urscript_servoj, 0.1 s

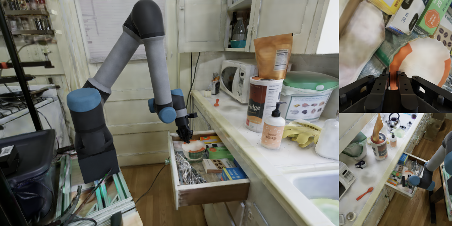R joints -192 -50 133 -180 -109 -20, 447 -34 -116, 4 -33 -94, 12 -93 33, 9. Camera 11 -694 384, 42 83 -37, 88 -47 -4
servoj([-3.3426, -0.8679, 2.3250, -3.1412, -1.8966, -0.3478])
rq_move(228)

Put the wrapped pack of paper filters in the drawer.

servoj([-3.3416, -0.8447, 2.3197, -3.1629, -1.8974, -0.3474])
rq_move(255)
